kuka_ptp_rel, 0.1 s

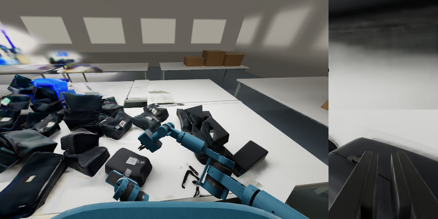R joints 152 -116 31 40 64 -58 -109, 523 169 101, 7 67 -74, -32 -69 -65, 7. L joints -78 -111 159 -121 66 123 -4, 327 229 86, 44 30 -85, -26 -86 -44, 68. Torso joints 269. Base. Camera 56 2 744, 83 0 -56, 0 -100 0

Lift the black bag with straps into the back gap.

R: PTP_REL {A1 -0.39, A2 0.00, A3 -1.13, A4 -0.71, A5 0.83, A6 1.00, A7 -0.49}
R: GRIP(5.6)
L: PTP_REL {A1 0.58, A2 0.69, A3 -0.78, A4 0.69, A5 -0.84, A6 -1.45, A7 -0.91}
L: GRIP(68.2)
